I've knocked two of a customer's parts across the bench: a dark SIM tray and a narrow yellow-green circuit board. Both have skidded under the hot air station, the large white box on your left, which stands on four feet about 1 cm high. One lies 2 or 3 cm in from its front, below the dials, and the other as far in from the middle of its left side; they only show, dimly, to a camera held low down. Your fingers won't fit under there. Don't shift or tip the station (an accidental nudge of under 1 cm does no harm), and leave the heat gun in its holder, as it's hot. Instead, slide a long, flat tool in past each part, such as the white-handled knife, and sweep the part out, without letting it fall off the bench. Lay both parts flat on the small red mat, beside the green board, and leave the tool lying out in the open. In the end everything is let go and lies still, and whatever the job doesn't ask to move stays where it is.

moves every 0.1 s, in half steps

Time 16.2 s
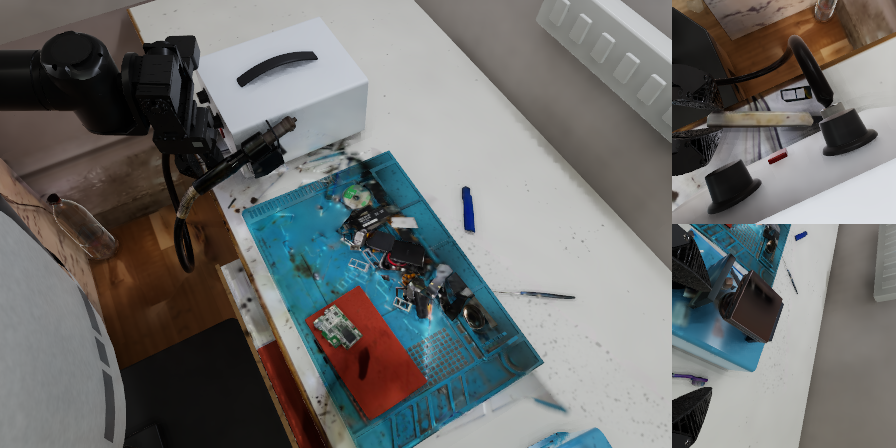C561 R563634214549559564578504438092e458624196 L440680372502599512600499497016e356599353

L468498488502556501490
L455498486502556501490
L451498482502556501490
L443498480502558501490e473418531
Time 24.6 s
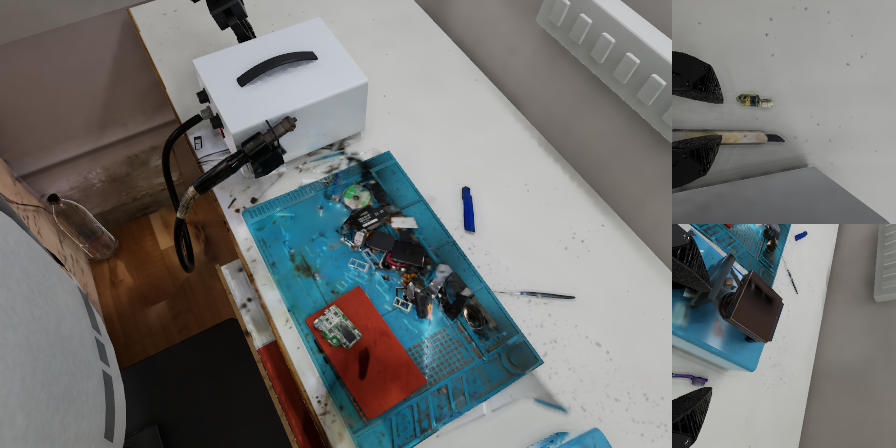C561 R563634214549559564578504438092e458624196 L461676445532594510532499405031e392568389

L535510554510496471500
L526508538506498479500
L516506522504498488500
L509504509
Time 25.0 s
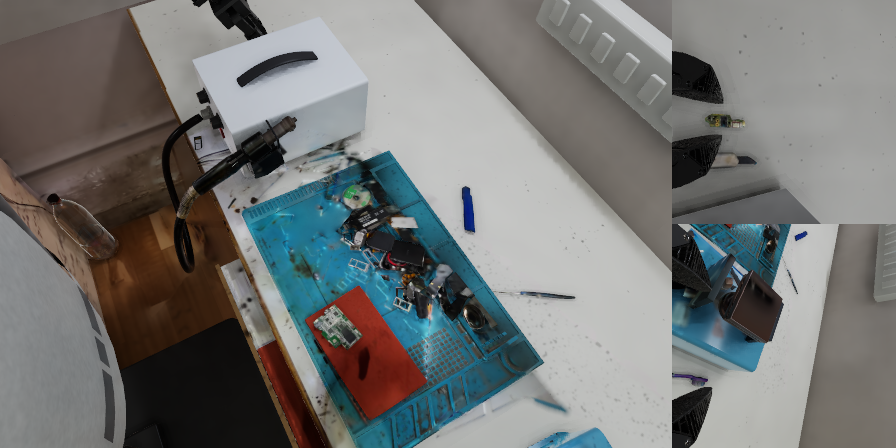C561 R563634214549559564578504438092e458624196 L465677452544589515534500406031e392570388

L506500501
hold
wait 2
L503504499
L503508499
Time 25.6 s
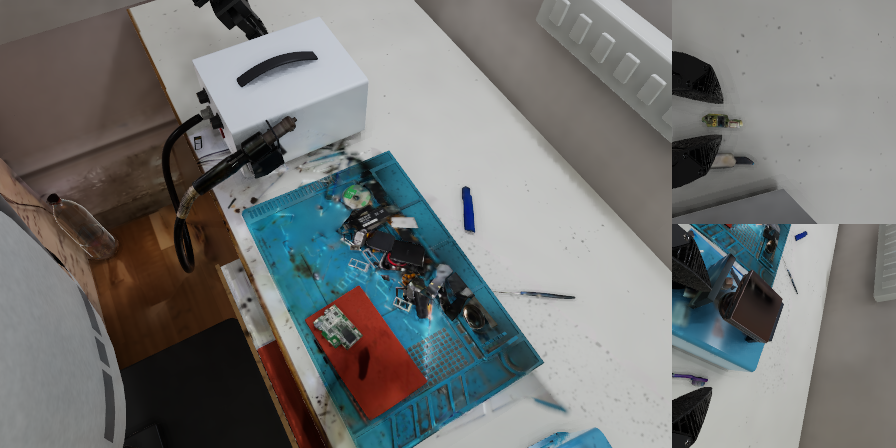C561 R563634214549559564578504438092e458624196 L466677452544588515534500406031e393571388

L501510498
L499512497
L499512497
L497512496
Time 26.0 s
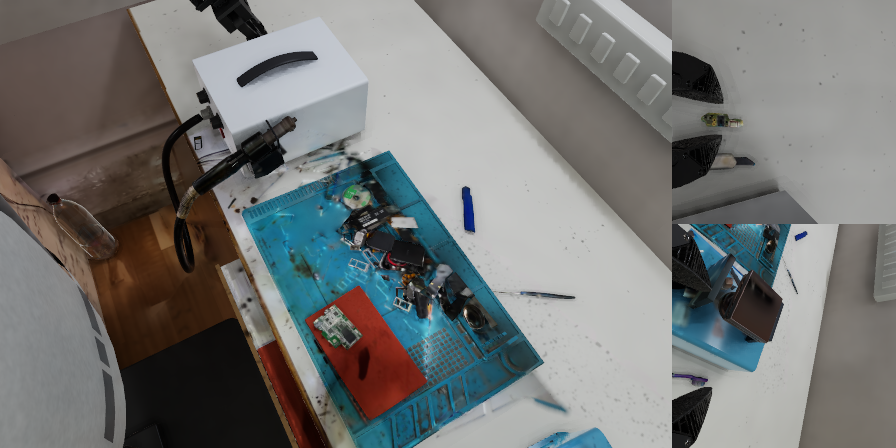C561 R563634214549559564578504438092e458624196 L466679452545588515534499406031e393572388

L498510499
L498508499
L498508499
L498508499
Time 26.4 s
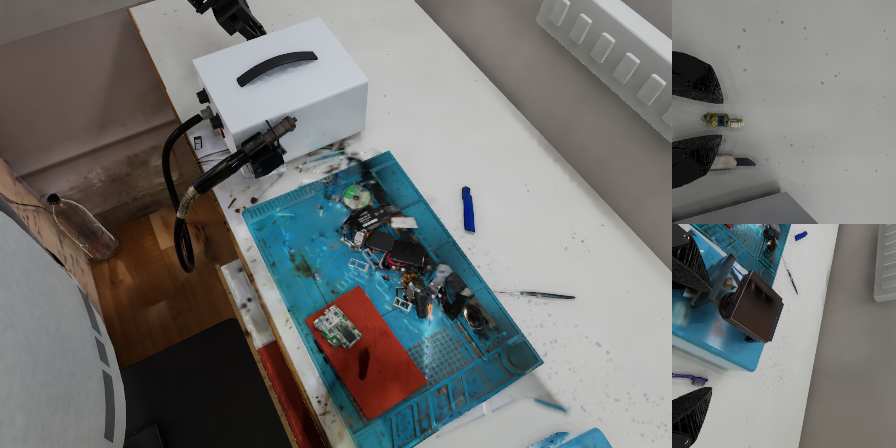C561 R563634214549559564578504438092e458624196 L466680452545588515534499406031e394572388

L498508499
L500508500
L498508499
L497510496
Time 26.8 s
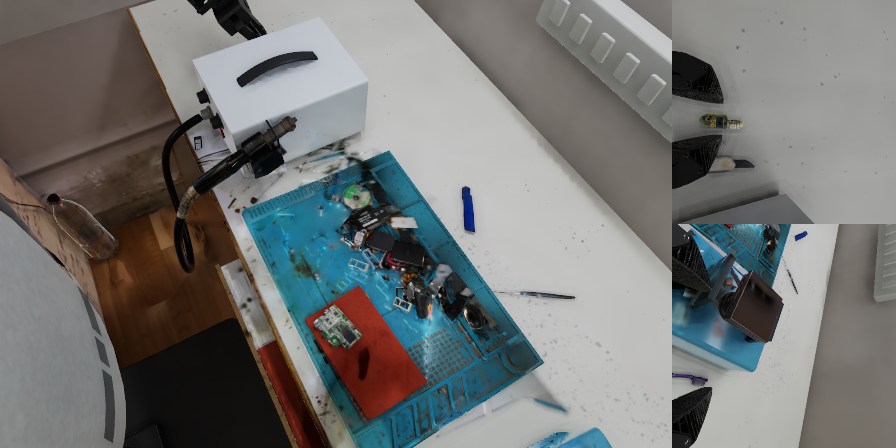C561 R563634214549559564578504438092e458624196 L466681453545588516534499406031e394573387

L500500500
L500500500500500500500
hold
hold
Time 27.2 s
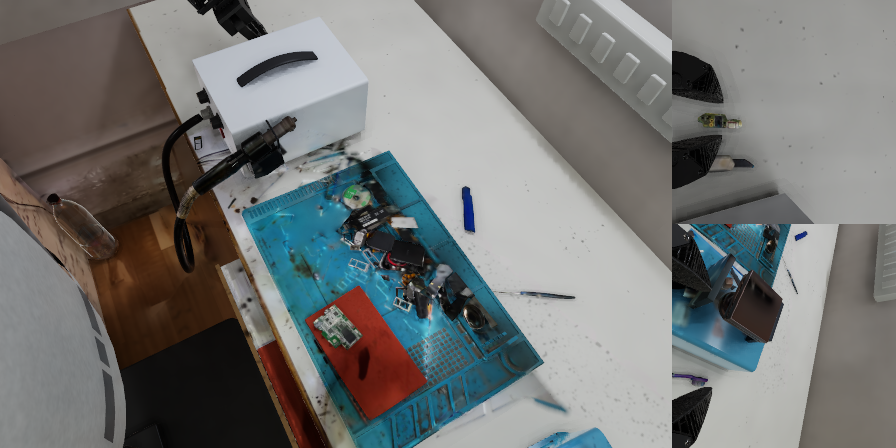C561 R563634214549559564578504438092e458624196 L466681453545588515534499406031e395573387

L497500501500500500477
L497500501500500500477
L497502501500500500483
L498502499500500500494
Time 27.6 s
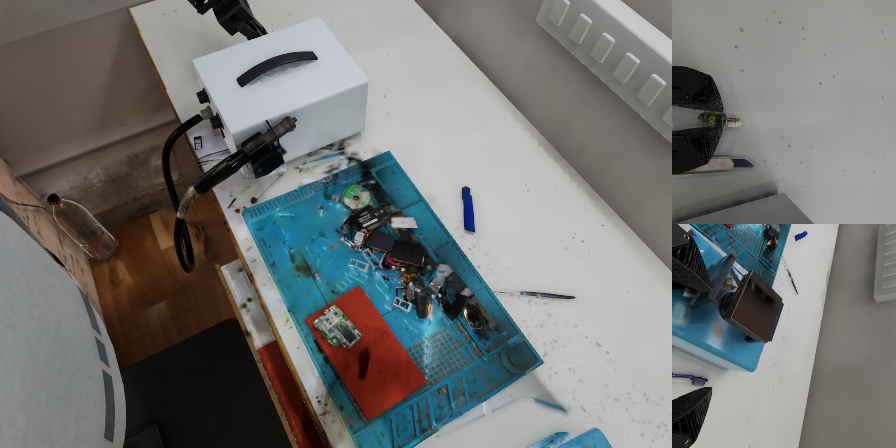C561 R563634214549559564578504438092e458624196 L466680453546588515534499406014e394573388

L498494499500500500495
L498484499499500502495
L500472500
L507462504
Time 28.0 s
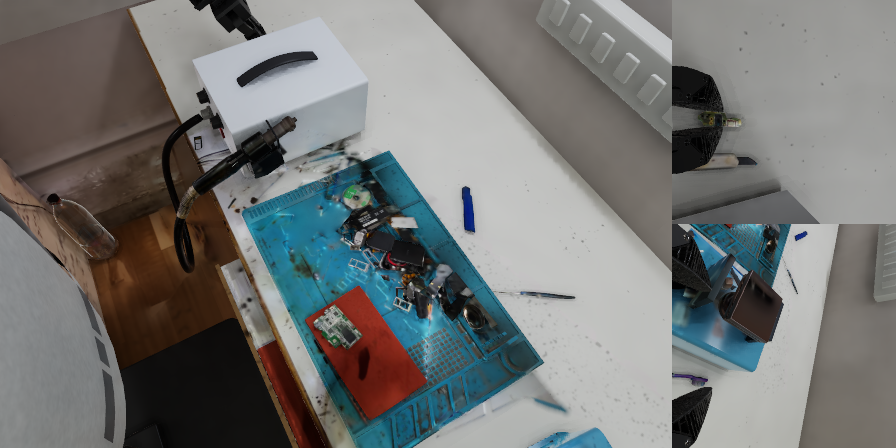C561 R563634214549559564578504438092e458624196 L465678452544589515534499406014e393571388

L507474504
L507486504
L506494501
L506496501
L506496501
L506494501
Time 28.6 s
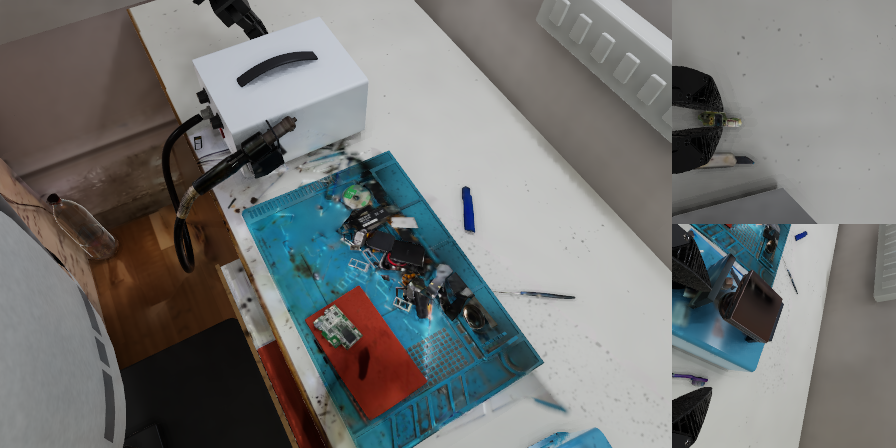C561 R563634214549559564578504438092e458624196 L465676452544588515534499406014e392570388

L506496501
L504498502
hold
L500498500
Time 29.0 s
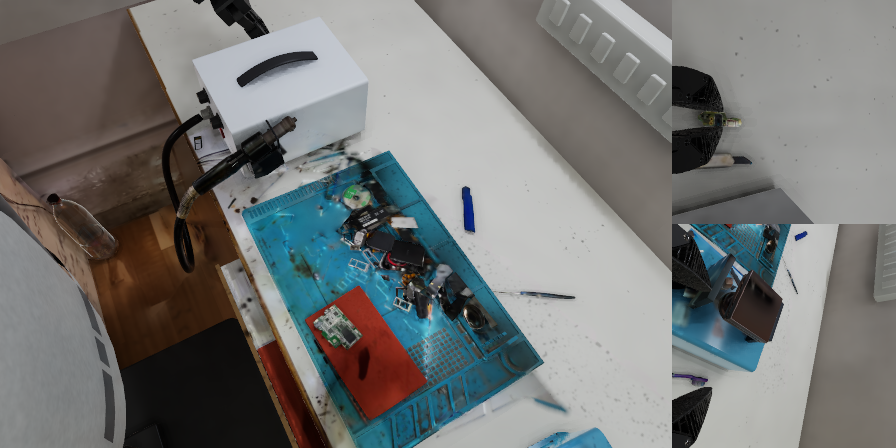C561 R563634214549559564578504438092e458624196 L466675453545588515534499406014e392570388

L501500498
hold
hold
hold
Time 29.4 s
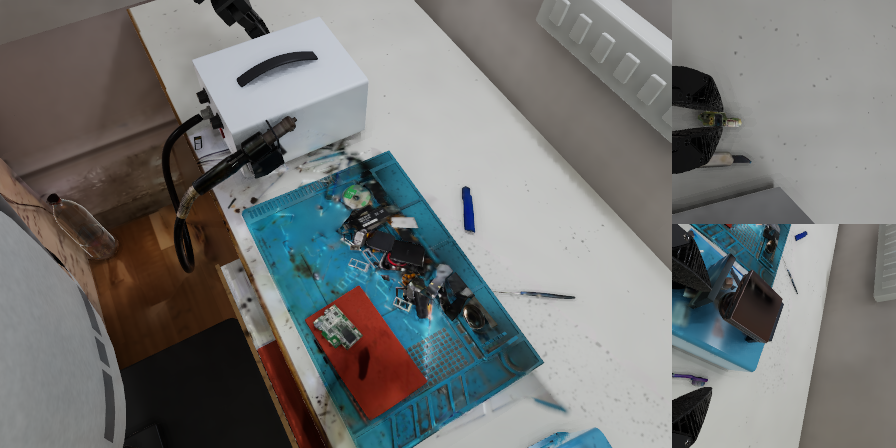C561 R563634214549559564578504438092e458624196 L466675452545588515534499406014e392569388

L498486499501500498490
L497472496
L492440494503500495504
L492412489505500491500
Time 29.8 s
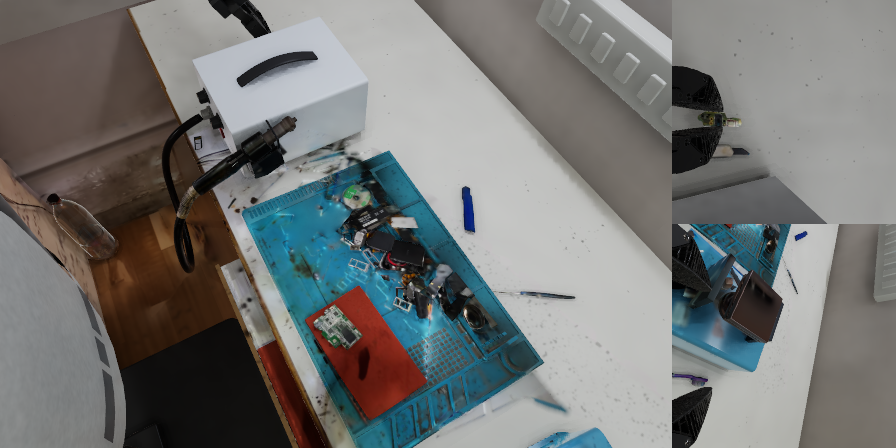C561 R563634214549559564578504438092e458624196 L465667451548586516534499406014e386564388

L488382485505500489490
L489366478505500489490
L500368457505504491504
L510378433504506493500
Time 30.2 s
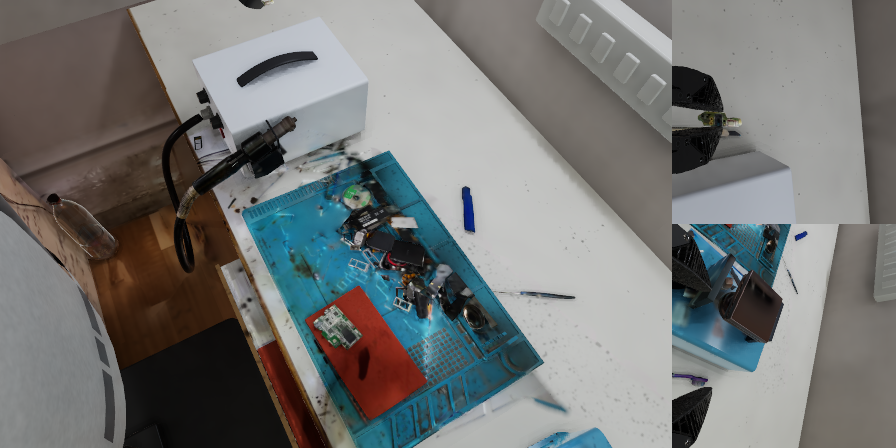C561 R563634214549559564578504438092e458624196 L464642444553583518533499406014e372552385

L529412400502512496490
L538440382502514501490
L545472368500516504504e494474495
L550486368500518504500e508484502
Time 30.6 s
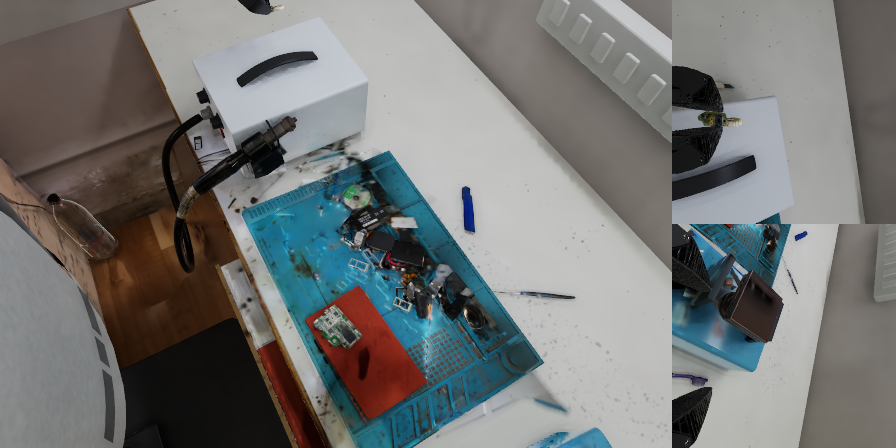C561 R563634214549559564578504438092e458624196 L472631420554583514525500403014e367546382

L547500365499518506490
L550502364498518508490
L551504362498518508504
L555500362498518504500
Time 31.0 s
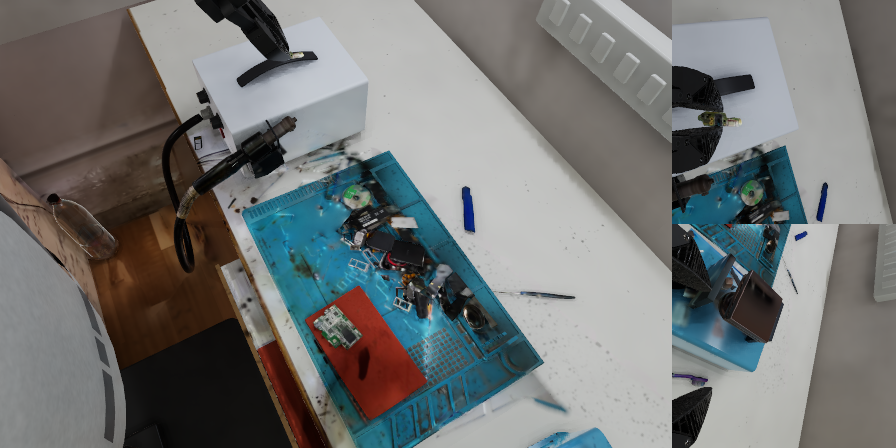C561 R563634214549559564578504438092e458624196 L481632393550586508514501401014e374550385

L552506363498516504490
L550512364498516504490
L547520360498516504504
L544526361499516502500
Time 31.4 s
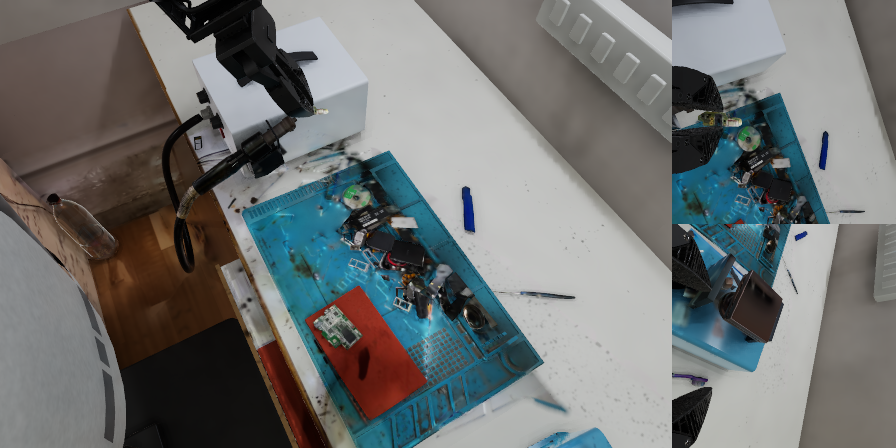C561 R563634214549559564578504438092e458624196 L491634367549587503505501400014e387562388

L541534359497514501490e583592496
L536538359496514503490e587602484
L534544355496512503504
L534548360497512501500
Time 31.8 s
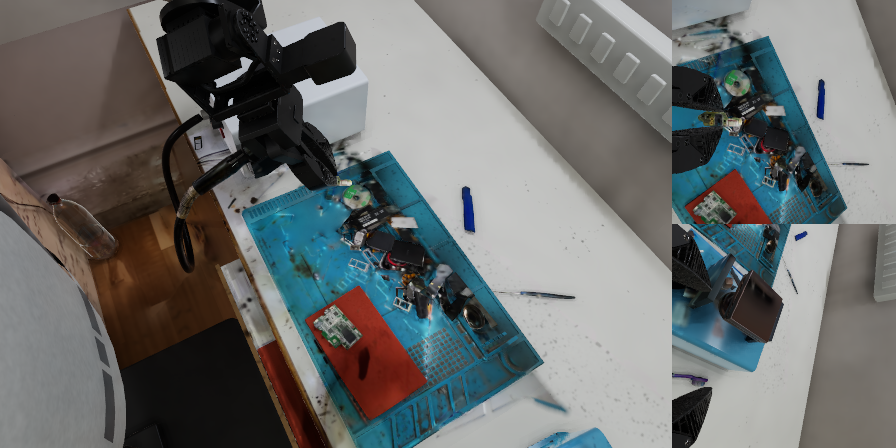C561 R563634214549559564578504438092e458624196 L499642340548588500497501400014e404580385

L528554357496512503490
L527554363497510501490
L529558364497510501504
L527564368498510504500
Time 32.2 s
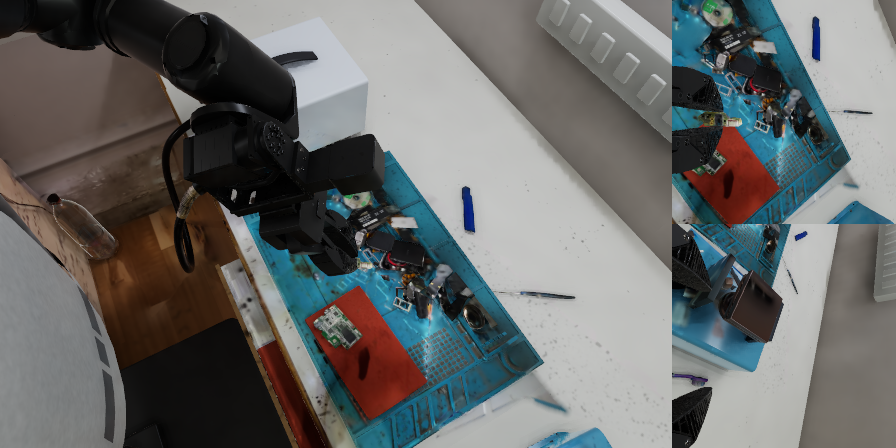C561 R563634214549559564578504438092e458624196 L507652313548587496491501400014e420595374

L532580381499508502490
L534594394499506502490e546566416
L524598422498504504504
L519590442
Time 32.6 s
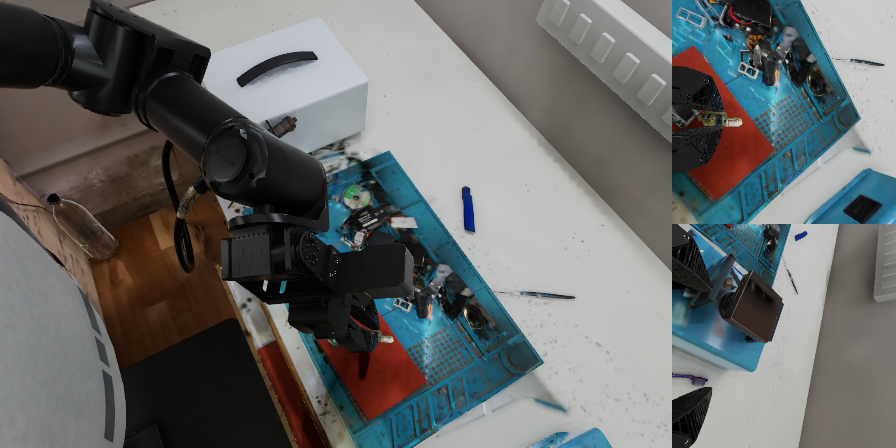C561 R563634214549559564578504438092e458624196 L514670295548587494487500401014e429606360

L508568475
L497546487499500502490
L496524498
L495510497501500503504
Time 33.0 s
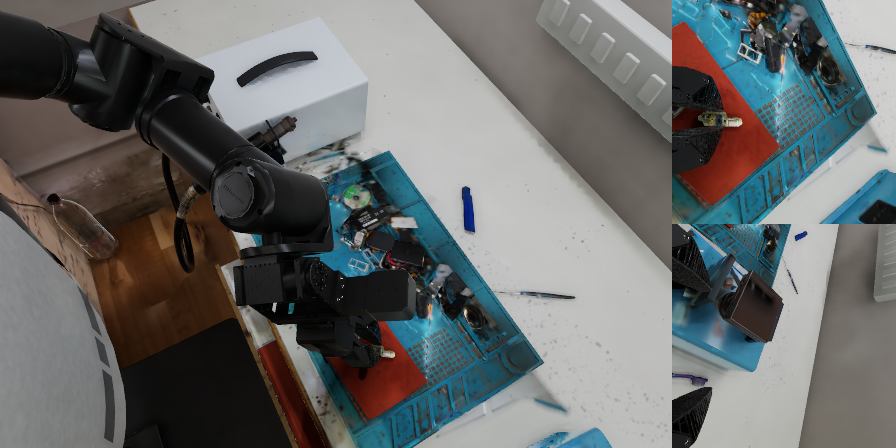C561 R563634214549559564578504438092e458624196 L515677293548588494488500401014e430609356

L499504497
hold
L498502499500502500490
hold
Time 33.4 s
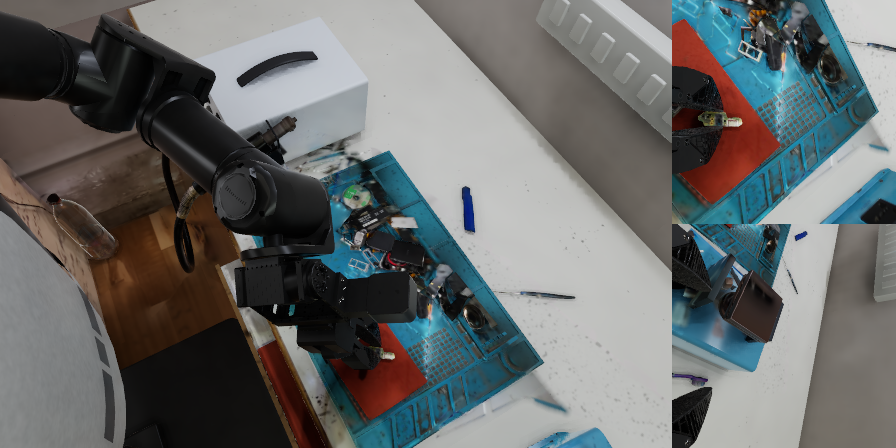C561 R563634214549559564578504438092e458624196 L515678293547588494487499401014e430609356

L499500502500500500504
hold
hold
L498502499
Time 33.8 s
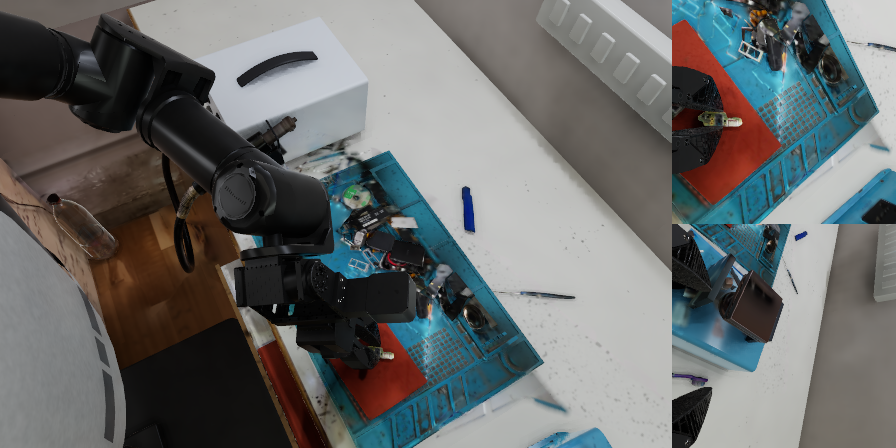C561 R563634214549559564578504438092e458624196 L515678293547588494487500401014e430609356

L496504498500500500490
L496504498500500500515
L496504498500500500516
L498488499500500500513
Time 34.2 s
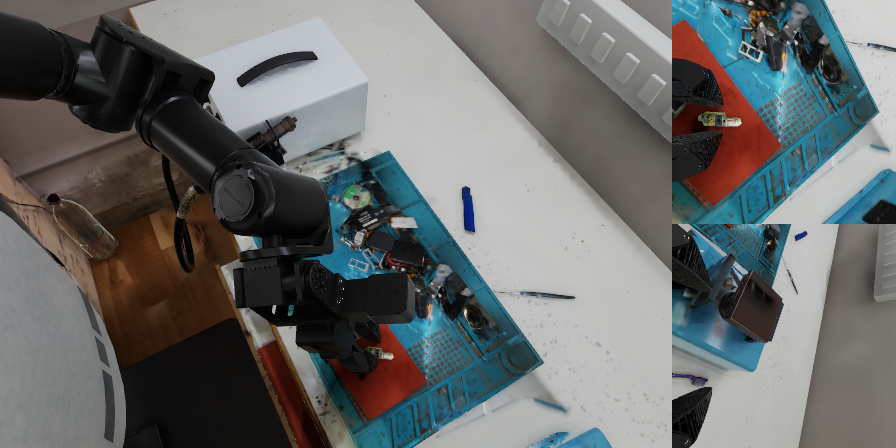C561 R563634214549559564578504438092e458624196 L514678293547588494487500401025e429609356

L496474498500500500505
L494462508493490496500
L488456519488480494500
L473458535481464493500
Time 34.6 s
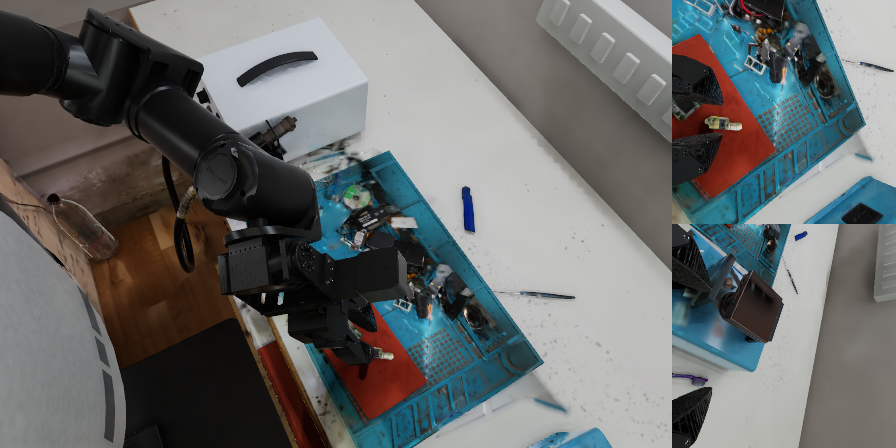C561 R563634214549559564578504438092e458624196 L513670296551586494498494400027e423609359

L465456543474454489500
L446456558473446486500
L434456567477444484500e354508508
L416458576483444480500e342496497
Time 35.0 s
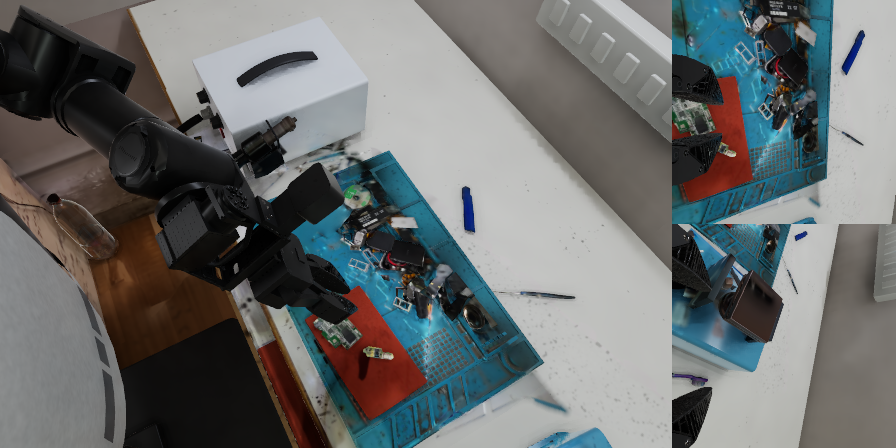C561 R563634214549559564578504438092e458624196 L503659309563578503534476409027e398610362

L403462583489442478500
L394466585493444478500
L392470584495444479500
L389474585496446482500e380458470
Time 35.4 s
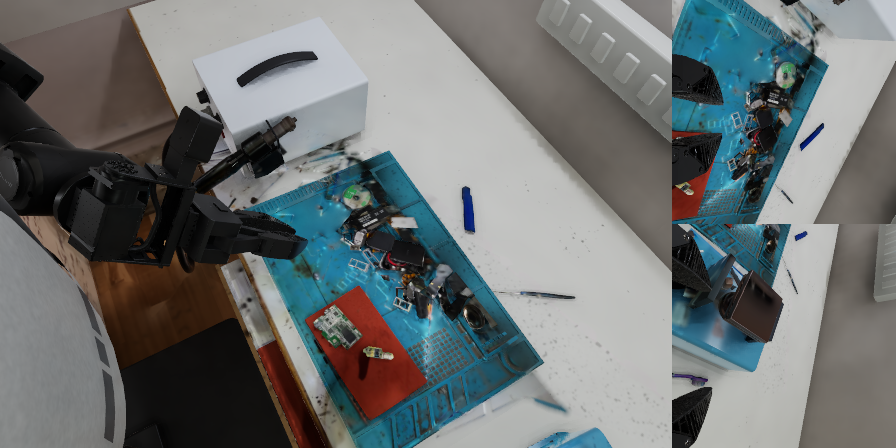C561 R563634214549559564578504438092e458624196 L484650329570565529562463431027e371603361

L390478583497446483500e394460461
L393482587501444489500
L394490585504446497500
L401498584506448505500e441492436
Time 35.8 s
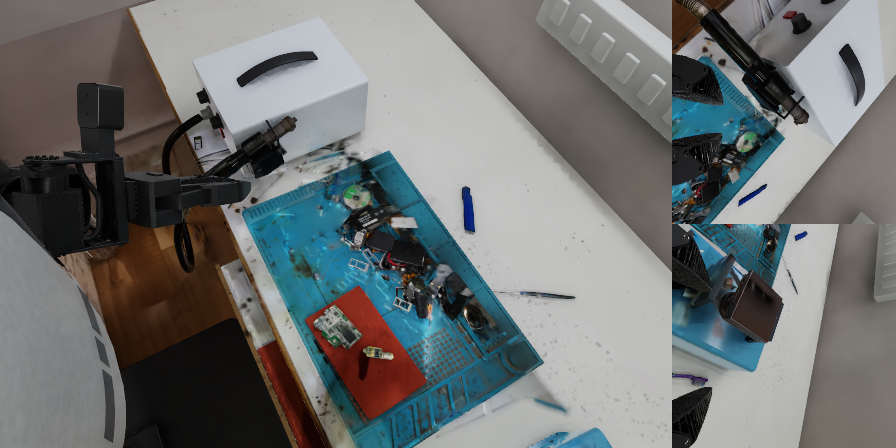C561 R563634214549559564578504438092e458624196 L463645348558559556582459459027e356598353

L403506580509448514500e442502416
L404512581512448524500
L412518576515452532500
L424524573514458534500e478536345
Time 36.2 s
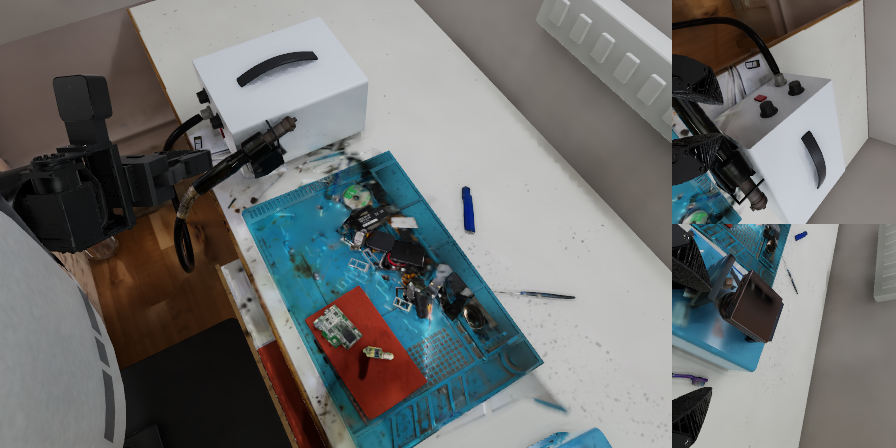C561 R563634214549559564578504438092e458624196 L445648363524560576597479486027e349602335

L417536574509456536500e499540326
L430550574498464530500
L446562571491474522500
L472568569484486510500e524522476
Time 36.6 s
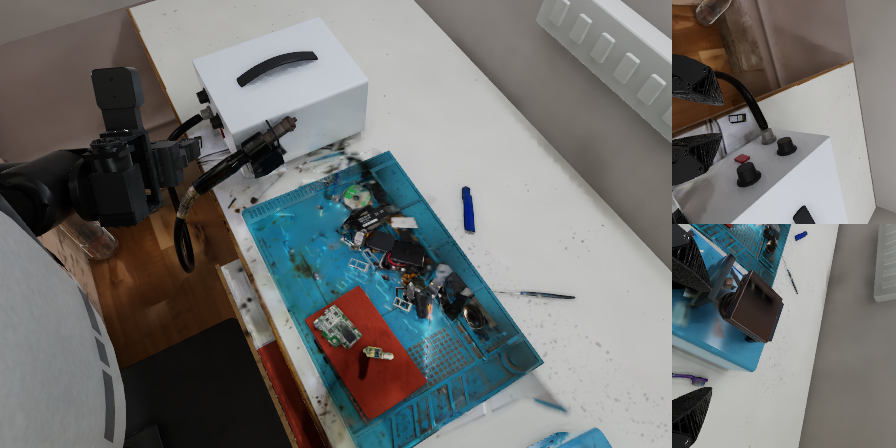C561 R563634214549559564578504438092e458624196 L433660376497565576600498506027e351608317

L485578560474494502500e518516482
L490570558478496500500
L497560559483498498500
L503542547492500498500
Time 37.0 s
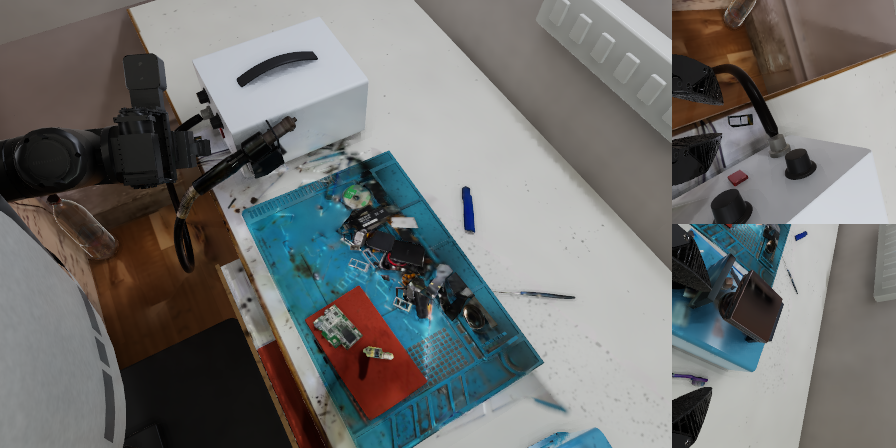C561 R563634214549559564578504438092e458624196 L433674386496577564600499508027e355611318

L502524539
L503514517
L499506506
hold
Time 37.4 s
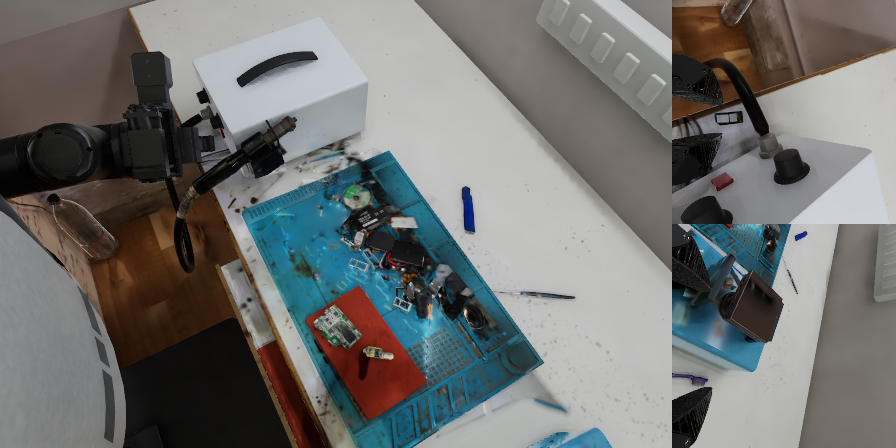C561 R563634214549559564578504438092e458624196 L433677390496576564600499508027e356612320

hold
L500504504499498502500
L498506508
L498506508500496500500
L498508508
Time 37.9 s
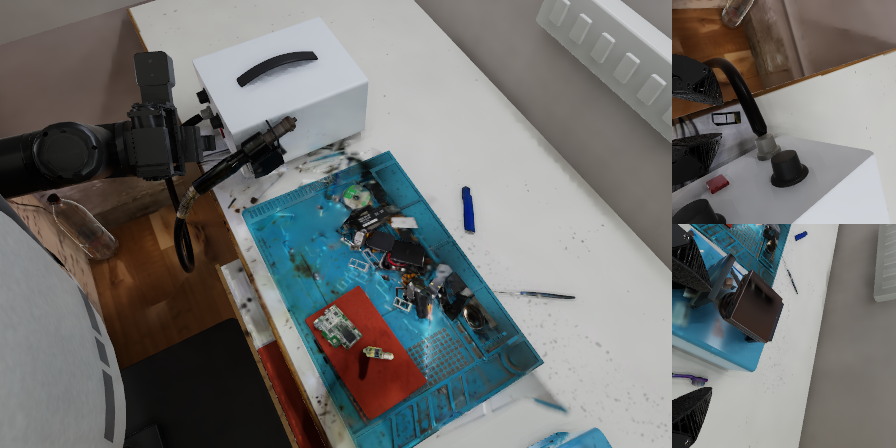C561 R563634214549559564578504438092e458624196 L433678391495577564600499509027e357613320

L499508506500496500500
L499506506
L498506508500496500500
L496508507500494500500
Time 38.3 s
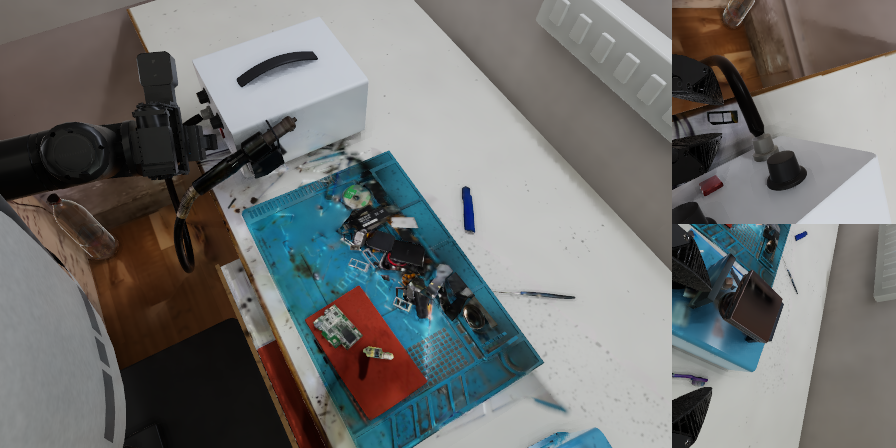C561 R563634214549559564578504438092e458624196 L433679392493577564599499511027e359614320

L496508507
L498506504
L499506502
L500506500
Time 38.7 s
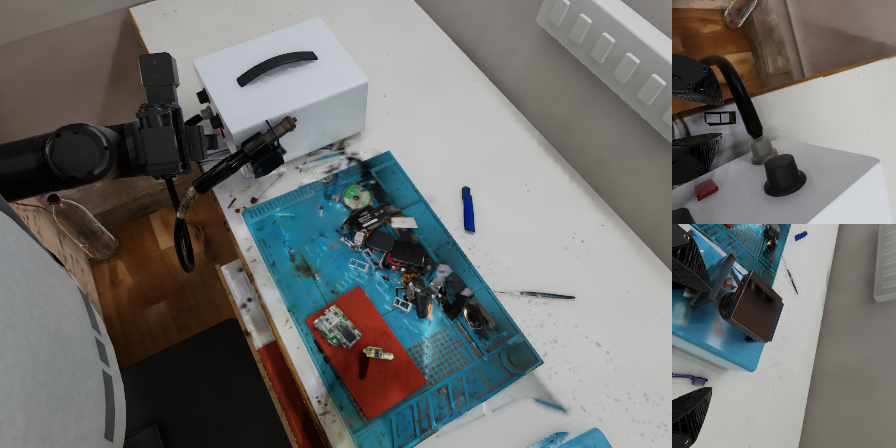C561 R563634214549559564578504438092e458624196 L433680393492576564599499513027e360614320

L500506500
L499508497
L499510497
L500500500
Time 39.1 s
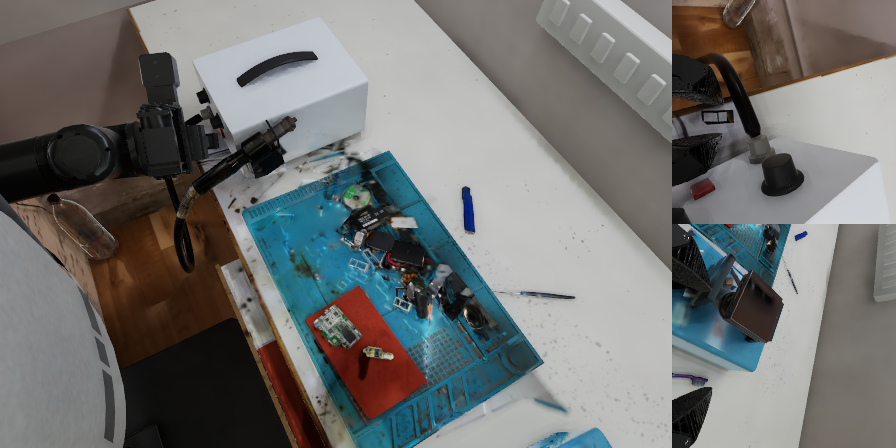C561 R563634214549559564578504438092e458624196 L433680394493576565599499513028e360614320

L500500500500500500500
hold
hold
L499502497500500500480
